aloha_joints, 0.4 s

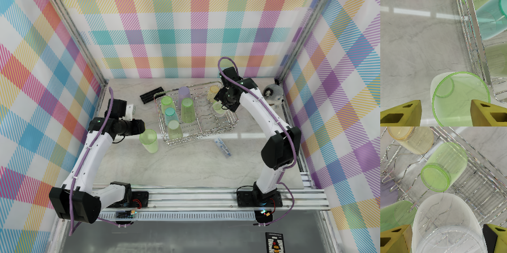R joints 23 102 101 -63 6 55, 403 -159 214, 43 6 -90, -49 -82 -29, 58. L joints -9 66 63 -58 6 -14, 275 248 204, 47 -18 -87, 2 -98 21, 39. Camera -161 -1 960, 50 1 -86, 0 -100 -1
[-0.154, 1.146, 1.104, -1.004, 0.104, -0.253, 0.42, 0.401, 1.784, 1.756, -1.094, 0.113, 0.963, 0.62]

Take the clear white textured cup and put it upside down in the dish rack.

[-0.246, 1.256, 1.172, -1.138, -0.023, -0.160, 0.44, 0.431, 2.005, 2.016, -1.343, 0.342, 0.912, 0.19]
